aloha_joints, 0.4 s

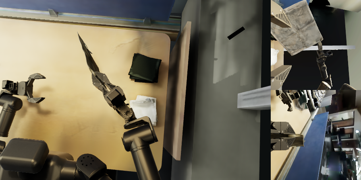R joints -39 -130 38 -140 -114 -3 25, 421 -213 446, 63 70 -32, 72 -69 -9, 9. L joints -1 26 -8 -95 46 -9 -78, 369 90 231, 9 -93 37, -100 -9 0, 105. Camera 249 -408 1435, 13 1 -99, 9 -100 0
[-0.009, 0.453, -0.140, -1.651, 0.803, -0.153, -1.359, 0.97, -0.685, -2.265, 0.657, -2.445, -1.983, -0.051, 0.435, 0.08]

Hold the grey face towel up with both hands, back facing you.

[-0.008, 0.452, -0.140, -1.650, 0.803, -0.154, -1.360, 0.96, -0.791, -2.301, 0.723, -2.506, -1.702, -0.119, 0.466, 0.00]
